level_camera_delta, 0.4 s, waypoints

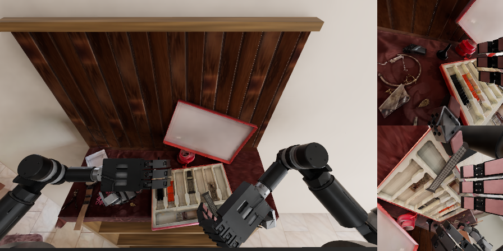R 118 685 193, -4 88 -47, -100 -2 6, 47, tips -26 91 162, -30 138 165, -35 161 143, -33 179 116. L -166 676 320, 51 73 -46, -72 7 -69, 88, tips -27 -96 159, 5 -185 190, -4 -212 168, -5 -228 137. Base. Camera 741, 0 73 69, 100 0 0

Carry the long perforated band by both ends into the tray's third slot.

R501500498501495501499t500500501i500500500m500499499r500499500 L500500500500500500499t500500500i499499501m501500500r499501500 B500500500
